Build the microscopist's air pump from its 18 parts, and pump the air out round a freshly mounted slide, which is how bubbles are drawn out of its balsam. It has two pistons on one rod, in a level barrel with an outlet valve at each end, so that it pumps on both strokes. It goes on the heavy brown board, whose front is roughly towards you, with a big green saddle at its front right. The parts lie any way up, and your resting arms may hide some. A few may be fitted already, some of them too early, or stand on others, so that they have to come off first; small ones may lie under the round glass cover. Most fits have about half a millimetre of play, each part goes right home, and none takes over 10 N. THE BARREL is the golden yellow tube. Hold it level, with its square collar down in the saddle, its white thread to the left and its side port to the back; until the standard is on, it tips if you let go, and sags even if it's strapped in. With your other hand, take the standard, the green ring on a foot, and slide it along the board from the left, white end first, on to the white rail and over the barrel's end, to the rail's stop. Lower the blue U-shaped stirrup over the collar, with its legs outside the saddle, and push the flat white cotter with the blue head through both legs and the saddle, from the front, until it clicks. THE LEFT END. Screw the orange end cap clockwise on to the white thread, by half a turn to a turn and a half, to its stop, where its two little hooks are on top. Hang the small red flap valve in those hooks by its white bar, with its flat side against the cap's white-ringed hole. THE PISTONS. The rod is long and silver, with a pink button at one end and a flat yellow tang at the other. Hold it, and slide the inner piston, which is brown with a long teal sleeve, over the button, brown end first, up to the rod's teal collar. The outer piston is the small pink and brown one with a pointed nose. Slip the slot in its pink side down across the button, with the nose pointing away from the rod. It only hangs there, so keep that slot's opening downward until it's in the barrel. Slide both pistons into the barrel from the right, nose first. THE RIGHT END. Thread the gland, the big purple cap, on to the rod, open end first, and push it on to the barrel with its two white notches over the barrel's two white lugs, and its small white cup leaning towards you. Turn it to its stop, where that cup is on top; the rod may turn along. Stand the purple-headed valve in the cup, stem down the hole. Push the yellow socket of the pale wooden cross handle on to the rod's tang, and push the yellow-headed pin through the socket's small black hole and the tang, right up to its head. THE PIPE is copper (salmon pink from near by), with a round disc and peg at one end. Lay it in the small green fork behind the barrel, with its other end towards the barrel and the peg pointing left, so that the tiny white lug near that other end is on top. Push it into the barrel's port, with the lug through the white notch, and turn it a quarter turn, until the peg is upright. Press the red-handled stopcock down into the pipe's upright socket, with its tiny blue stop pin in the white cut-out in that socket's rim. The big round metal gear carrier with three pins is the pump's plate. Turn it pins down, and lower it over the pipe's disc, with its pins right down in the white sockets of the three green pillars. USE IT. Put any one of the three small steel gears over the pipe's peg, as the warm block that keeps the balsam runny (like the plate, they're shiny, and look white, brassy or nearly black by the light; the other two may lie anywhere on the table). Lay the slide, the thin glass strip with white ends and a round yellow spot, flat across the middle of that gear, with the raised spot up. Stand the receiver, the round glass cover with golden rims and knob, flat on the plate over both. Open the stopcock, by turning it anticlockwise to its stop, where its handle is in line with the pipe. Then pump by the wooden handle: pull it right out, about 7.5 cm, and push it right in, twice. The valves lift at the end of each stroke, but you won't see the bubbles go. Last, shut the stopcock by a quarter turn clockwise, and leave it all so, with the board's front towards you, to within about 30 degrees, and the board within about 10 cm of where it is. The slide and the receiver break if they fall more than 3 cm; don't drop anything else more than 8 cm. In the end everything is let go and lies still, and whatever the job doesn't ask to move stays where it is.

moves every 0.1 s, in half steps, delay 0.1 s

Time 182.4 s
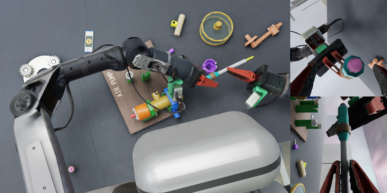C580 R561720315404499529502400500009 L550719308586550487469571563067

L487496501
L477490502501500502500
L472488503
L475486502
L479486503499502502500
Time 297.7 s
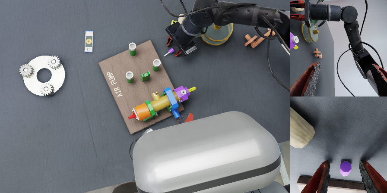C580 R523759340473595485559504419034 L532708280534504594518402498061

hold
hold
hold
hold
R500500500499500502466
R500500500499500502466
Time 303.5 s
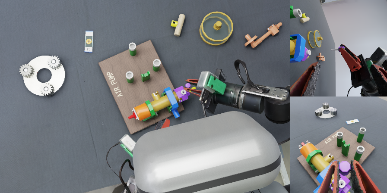C580 R530711300418548530534499594012 L517708276534505594518402498061

hold
R497524503
R495572503
R499596502
R502564492
R498522491
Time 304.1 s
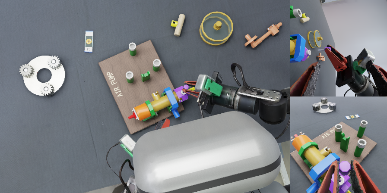C580 R531724300418549530534499594012 L517708276534505594518402498061

R496502499
R494500498
R496500501
R496498501
hold
hold
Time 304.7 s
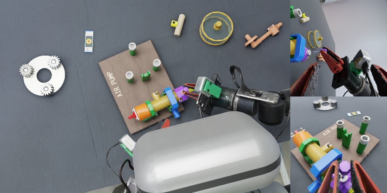C580 R530724300418548530533499594012 L517708276534505594518402498061

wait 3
R500502500
R500504500
R500506500
R502506501498500499490
R502508499
R502506501
R502508501
R502508501499500498490
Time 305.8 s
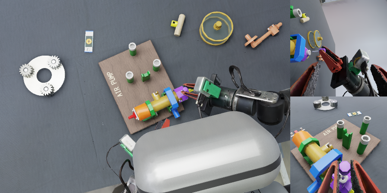C580 R530725300417548529533499594012 L517708276534505594518402498061

R502508501
R500506500
R500506500
R500508500
R500508500
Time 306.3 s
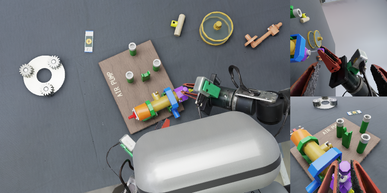C580 R530726300418549529533499594012 L517708276534505594518402498061

R500506500
R500504500
R501506498
R502506499
R500506500
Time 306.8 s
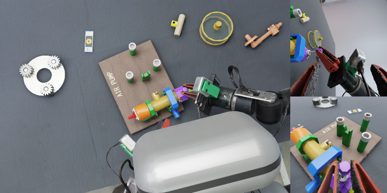C580 R530727300418549529533500594012 L517708276534505594518402498061

R500506500
R500506500
R502508501
R501508502
R501510502
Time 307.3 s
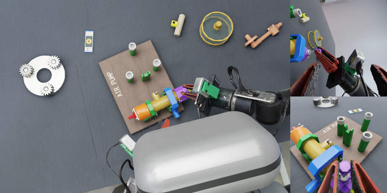C580 R530727300418549529533499595012 L517708276534505594518402498061

R501512502
R503512503
R500500500500500500490
hold
hold
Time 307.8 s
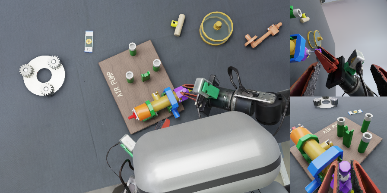C580 R530727300417548529532499595012 L517708276534505594518402498061

hold
R502504501498502499490
R506508500497502497490
R508510500495502497490
R508512500495504497490
R510510503497504497490
R510510503
R506508502
R502506499
R502506501
R503504503
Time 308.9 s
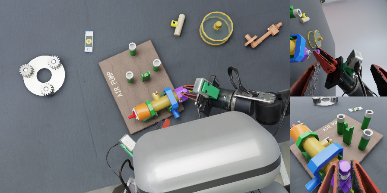C580 R530729300418550529533500594012 L517708276534505594518402498061

R501504502
R501502502
R501502504
R503502503
R505502503
